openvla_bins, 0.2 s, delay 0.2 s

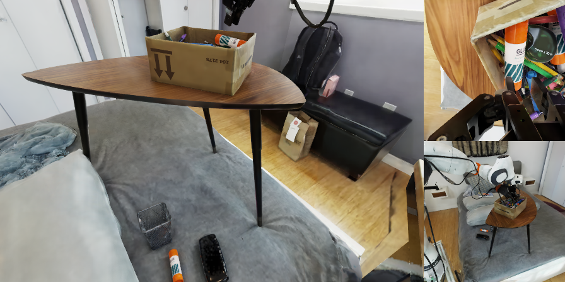R 55 -321 525, -27 61 75, -67 44 -60, 21. Camera 204, 2 -79 -61

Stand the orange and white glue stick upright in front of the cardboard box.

127 135 134 129 126 127 114
